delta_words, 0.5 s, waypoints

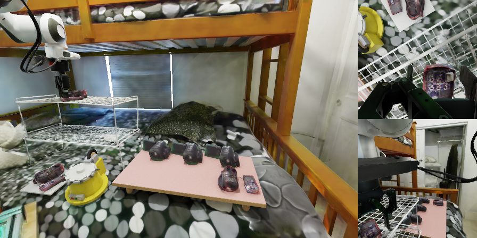R -548 136 835, 1 100 -9, -71 7 70, 66. Camera 509, -1 30 95, 100 2 0

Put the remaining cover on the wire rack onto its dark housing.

R left 4 down 11 near 1 tipaway 1 tipleft 2 close 4
